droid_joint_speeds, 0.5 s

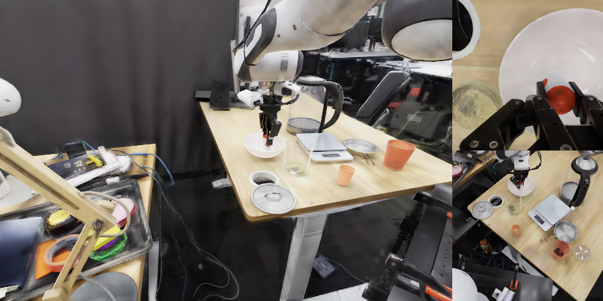R joints 46 68 -63 -96 68 115 79, 646 -49 61, -3 3 -100, 88 -47 -4, 31. Camera 216 540 411, 65 -59 -48, -67 -74 -1

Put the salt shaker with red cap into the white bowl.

[-0.02, 0.02, 0.03, 0.02, 0.02, 0.02, -0.01, 1.00]
